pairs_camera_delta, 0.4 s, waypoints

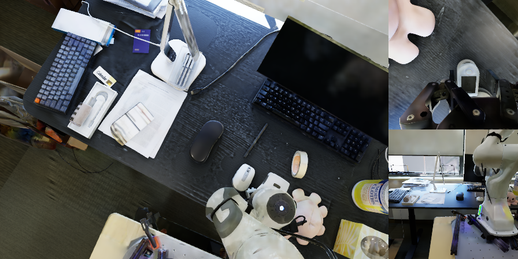R 206 247 982, 2 20 98, -97 24 -3, 56. Camera 1044, -1 -20 -98

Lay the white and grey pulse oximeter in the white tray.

position x=+2 y=-6 z=+12 rotation rx=-0.2 ry=-0.7 rz=+0.1 grip=-40
